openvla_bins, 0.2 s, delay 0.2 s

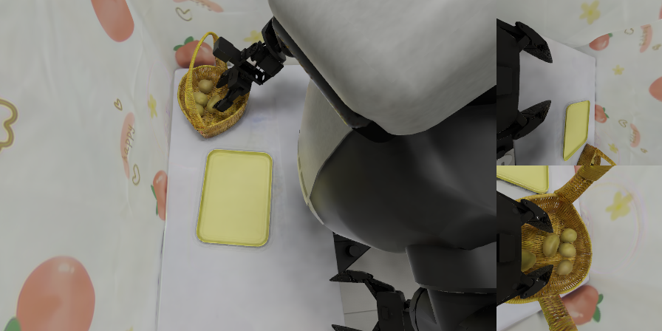R -114 -231 877, -65 22 73, 10 -93 36, 82. L 193 329 619, -81 15 57, 4 -95 31, 92. Camera 808, 0 -32 -95

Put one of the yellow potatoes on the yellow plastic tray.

124 130 131 127 128 126 118 128 128 128 128 128 128 255
